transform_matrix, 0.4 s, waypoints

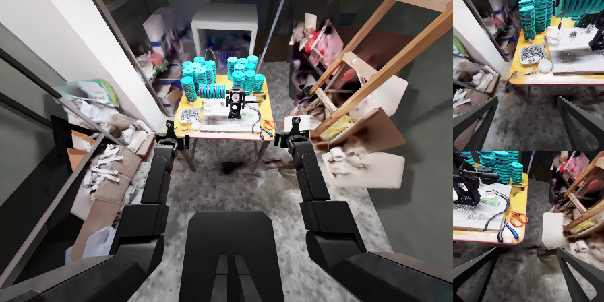R 610 -278 139, 84 -11 -53, -3 -99 15, 99. L 602 276 131, 84 9 -53, 1 -99 -15, 99. Base. Camera 219 25 648, 50 0 -87, 0 -100 0
right matrix: 0.540 -0.031 0.841 0.610 0.111 -0.988 -0.108 -0.278 0.834 0.151 -0.530 0.139; gripper: 0.099
left matrix: 0.538 0.014 0.843 0.602 -0.120 -0.988 0.093 0.276 0.834 -0.152 -0.530 0.131; gripper: 0.099
base: 0.000 0.000 0.000

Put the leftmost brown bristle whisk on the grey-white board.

base: 0.018 0.007 -0.022
